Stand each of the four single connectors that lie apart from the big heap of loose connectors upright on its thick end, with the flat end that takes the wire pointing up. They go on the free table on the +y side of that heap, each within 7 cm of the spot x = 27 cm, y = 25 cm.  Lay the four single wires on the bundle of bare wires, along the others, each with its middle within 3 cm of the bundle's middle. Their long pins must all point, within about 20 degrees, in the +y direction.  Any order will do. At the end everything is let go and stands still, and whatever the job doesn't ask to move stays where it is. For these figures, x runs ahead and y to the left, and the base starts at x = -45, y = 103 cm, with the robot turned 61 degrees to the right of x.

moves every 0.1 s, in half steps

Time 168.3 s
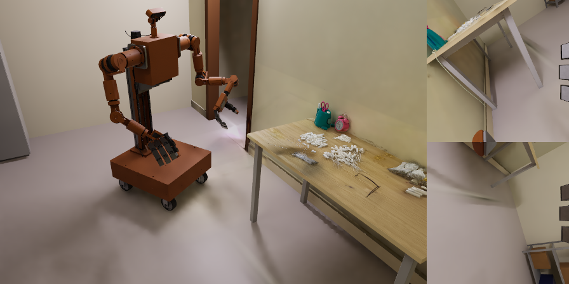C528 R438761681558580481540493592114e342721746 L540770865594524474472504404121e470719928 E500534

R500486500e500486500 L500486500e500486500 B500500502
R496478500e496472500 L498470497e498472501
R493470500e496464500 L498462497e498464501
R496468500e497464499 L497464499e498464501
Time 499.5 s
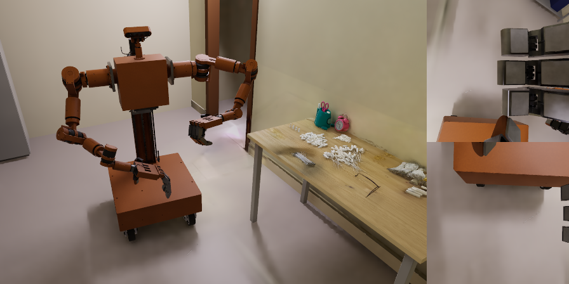C528 R395794654448585497426456552114e304725675 L481735684510599499487501401004e559659772 E500534

L562460562496522500500
L570472570496522499500
L571478577498524499500
L575482578497524501500
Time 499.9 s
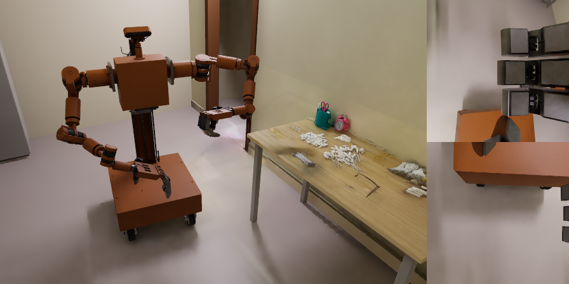C528 R395794654448585497426456552114e304724675 L495729699509600496470499405004e561655783 E500534

L576484581497524501500
L573484582499524502500
R502496501 L573480584499526502500
R504498501 L572478581499526502500
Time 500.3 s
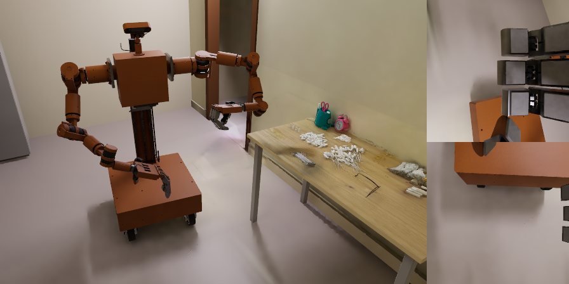C528 R395793655447585498427456551114e306718676 L511726716507600494454498411004e561649783 E500534

L571478581499526502500
R498510499 L567478577499524502500
R498516499 L564482574499522502500
R499512502 L556482565499520502500
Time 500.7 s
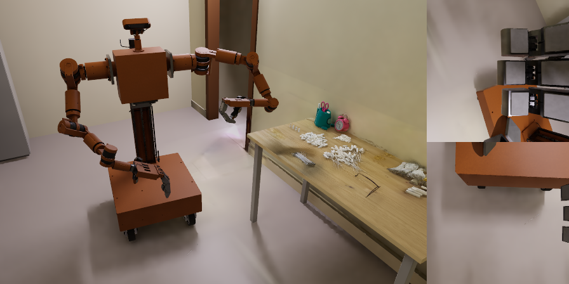C528 R395793655447585498427455551114e308714676 L525722732505600491440496420004e561644778 E500534

R500514500 L549488556499518502500
R500510500 L537490542502514501500
R500506500 L529492535502510501500
R500504500 L519494522500506500500
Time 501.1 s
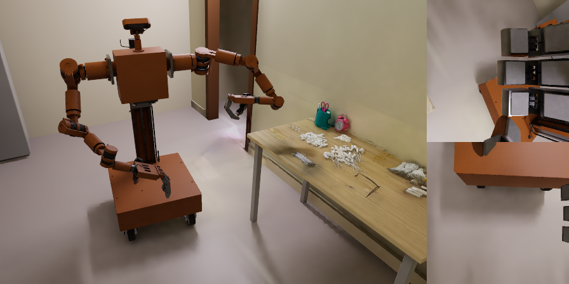C528 R395794655447585498427455551114e308713676 L533720740503600491433496426004e560645775 E500534

L511496515500504500500e497490480
L504498506e499490480
hold
hold
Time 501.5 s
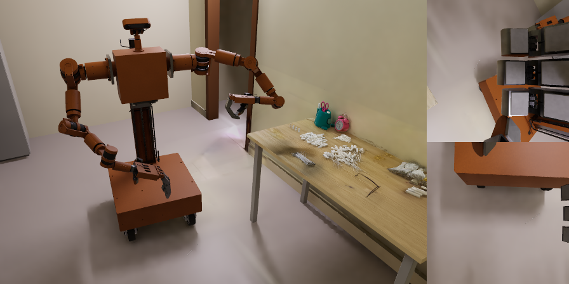C528 R395794655447585498427455551114e309713676 L534721742503600492432496427004e560644773 E500534

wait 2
L493500491500498500520
L484502481500494500520
L465506457501486498500
L448510435501478498500
